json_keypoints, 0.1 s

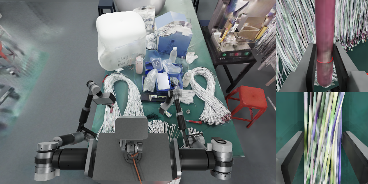R 490 -253 22, 0 -1 -100, 77 -64 1, 34. L 445 190 189, -5 -33 -94, -12 -94 33, 15. Camera -147 -21 1301, 55 0 -84, 1 -100 0
{"right": {"points": [489.5, -251.7, 142.4, 469.4, -235.2, 22.2, 510.7, -270.0, 22.6]}, "left": {"points": [451.5, 229.2, 301.8, 443.0, 173.4, 194.5, 447.3, 206.3, 182.8]}}

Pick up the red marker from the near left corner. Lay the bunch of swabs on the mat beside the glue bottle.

{"right": {"points": [489.6, -251.8, 140.8, 470.9, -236.7, 20.7, 508.9, -268.4, 20.9]}, "left": {"points": [451.4, 228.2, 302.9, 444.3, 174.0, 194.9, 448.0, 203.6, 184.4]}}
